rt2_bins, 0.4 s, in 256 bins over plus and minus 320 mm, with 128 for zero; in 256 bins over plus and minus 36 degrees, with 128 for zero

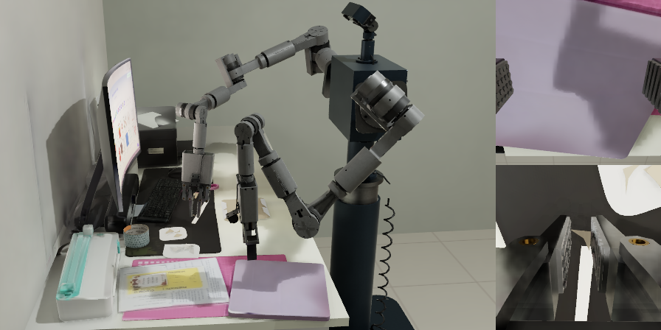R 501 34 57, 9 8 -99, 97 -21 7, 14. L 367 435 123, -4 0 -100, 2 -100 0, 81. Camera 512 1774 851, -10 -93 -34, -99 10 0

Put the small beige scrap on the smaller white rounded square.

0 149 139 122 147 100 132 211 128 128 128 128 128 128 0
